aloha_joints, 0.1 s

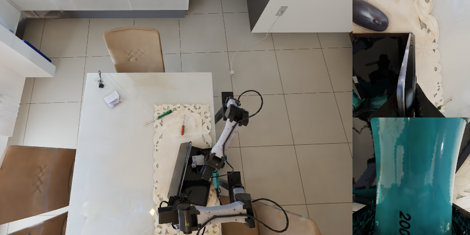R joints 64 123 100 -69 1 56, 179 88 58, -1 -5 -100, 13 -99 5, 81. L joints 4 105 109 -84 4 -71, 367 290 213, 16 -6 -99, 95 -25 17, 14. Camera 362 95 1143, 0 -24 -97, -100 0 0
[0.077, 1.832, 1.895, -1.473, 0.071, -1.243, 0.15, 1.115, 2.150, 1.737, -1.204, 0.021, 0.976, 0.87]

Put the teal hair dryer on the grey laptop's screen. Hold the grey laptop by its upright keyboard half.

[0.077, 1.832, 1.895, -1.473, 0.071, -1.243, 0.00, 1.106, 2.150, 1.708, -1.146, 0.000, 0.993, 0.43]
